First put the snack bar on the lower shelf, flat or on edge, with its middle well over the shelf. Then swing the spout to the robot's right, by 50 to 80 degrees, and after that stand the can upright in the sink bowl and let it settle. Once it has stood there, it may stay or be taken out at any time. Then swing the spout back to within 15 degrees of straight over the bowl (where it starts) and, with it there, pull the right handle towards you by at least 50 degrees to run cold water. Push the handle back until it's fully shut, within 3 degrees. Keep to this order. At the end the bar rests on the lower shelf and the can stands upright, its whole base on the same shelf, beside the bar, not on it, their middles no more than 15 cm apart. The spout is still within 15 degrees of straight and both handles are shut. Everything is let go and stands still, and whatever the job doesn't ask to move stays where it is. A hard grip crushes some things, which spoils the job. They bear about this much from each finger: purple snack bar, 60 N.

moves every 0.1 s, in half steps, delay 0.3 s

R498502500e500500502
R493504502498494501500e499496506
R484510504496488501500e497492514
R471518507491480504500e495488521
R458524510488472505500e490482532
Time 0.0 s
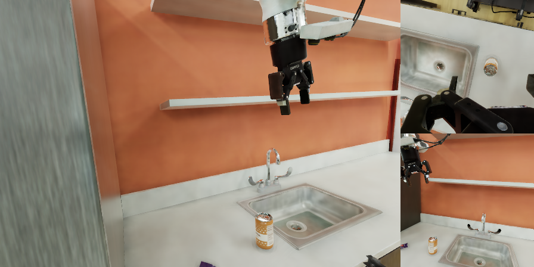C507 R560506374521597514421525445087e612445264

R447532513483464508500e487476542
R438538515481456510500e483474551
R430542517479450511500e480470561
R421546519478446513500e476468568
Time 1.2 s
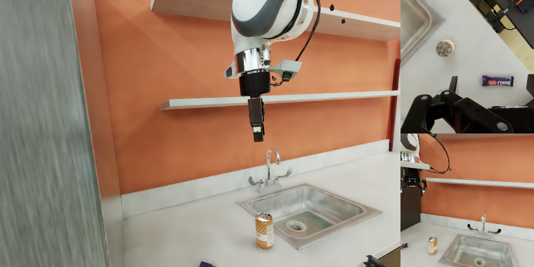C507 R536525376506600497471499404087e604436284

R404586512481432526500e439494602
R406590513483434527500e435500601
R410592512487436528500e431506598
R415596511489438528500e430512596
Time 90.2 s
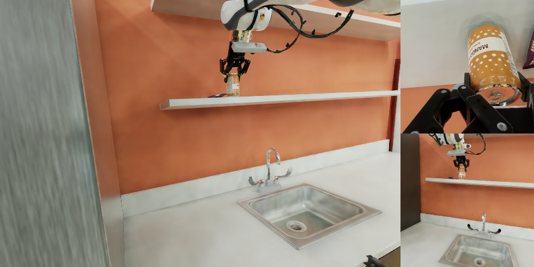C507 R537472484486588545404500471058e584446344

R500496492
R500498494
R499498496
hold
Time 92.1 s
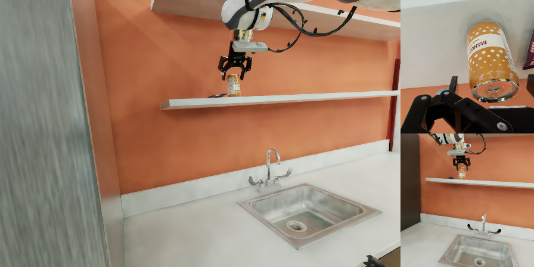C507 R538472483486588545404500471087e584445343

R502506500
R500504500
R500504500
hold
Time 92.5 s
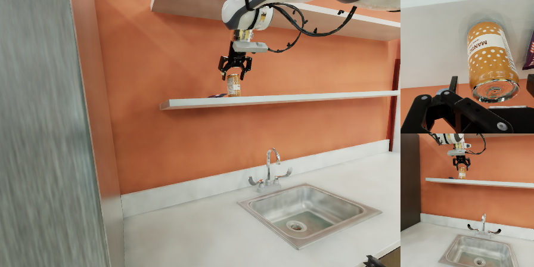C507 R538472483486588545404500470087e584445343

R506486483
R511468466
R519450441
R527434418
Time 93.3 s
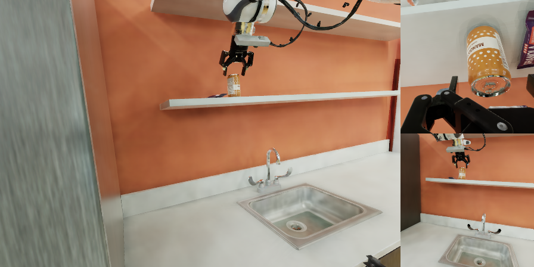C507 R539466478486588545405499470087e585443339

R522494448
R519498457
R518500461
R517498465
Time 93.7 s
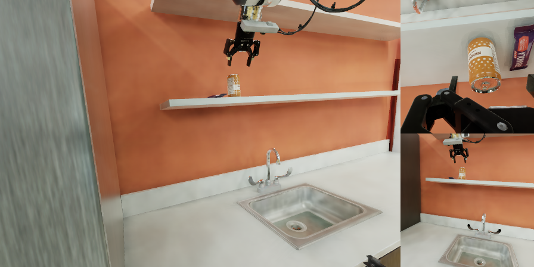C507 R543459468486588545405499470087e588438330

R515496465
R515494467
R515492467
R514492469
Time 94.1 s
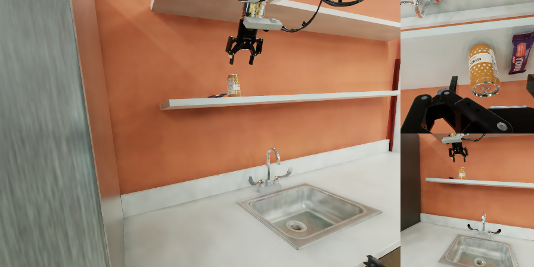C507 R545458464486589544405499470087e589437326

R513494472
R510498476
R509500482
R506502485
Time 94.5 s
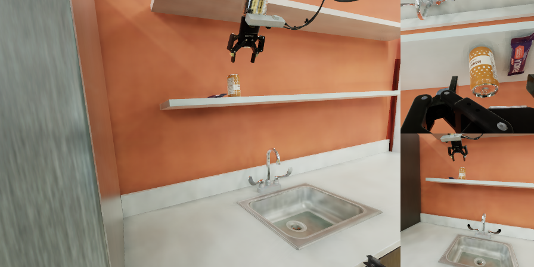C507 R546457462486588544405500470087e589436323

R507502487
R507502487
R505500489
R504498493
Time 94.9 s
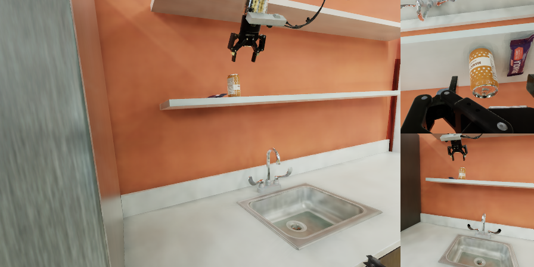C507 R546457461486589544405500470087e590436322

R501498496
hold
hold
R497500505
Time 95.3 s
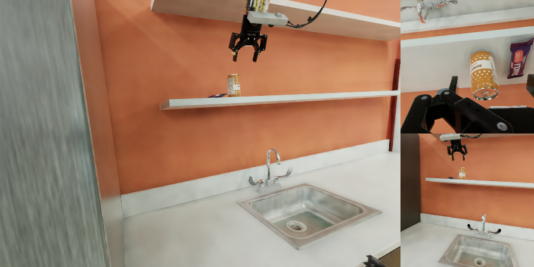C507 R547457459486589544404500470087e590435320

R497500505
R497498505
R497500505
R499500504
hold
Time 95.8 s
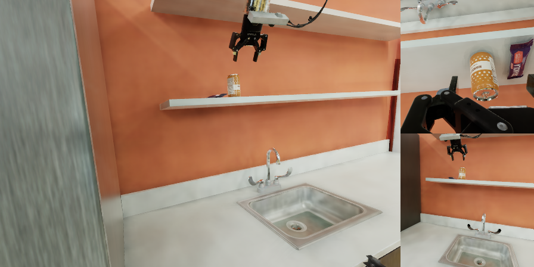C507 R547457458486589544404500470087e590435320

hold
hold
hold
hold
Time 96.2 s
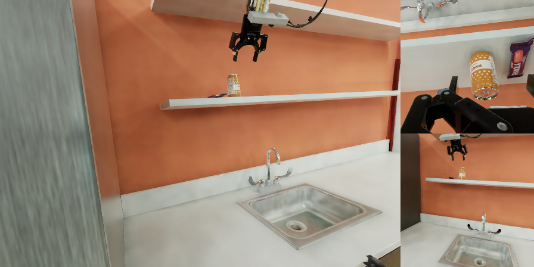C507 R547457459486588544404500470087e590435320

hold
hold
hold
hold
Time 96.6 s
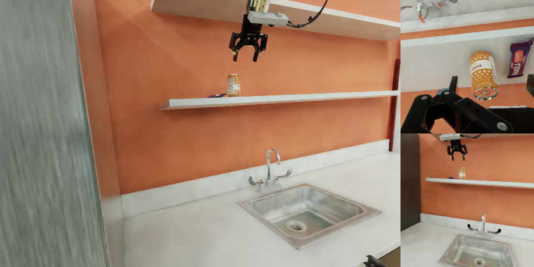C507 R547457459486588544404500470087e590435320

hold
hold
hold
hold
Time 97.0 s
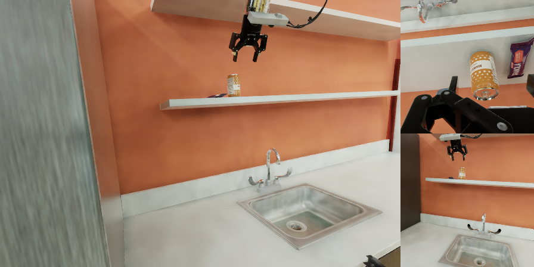C507 R547457459486589544404500470087e590435320

done
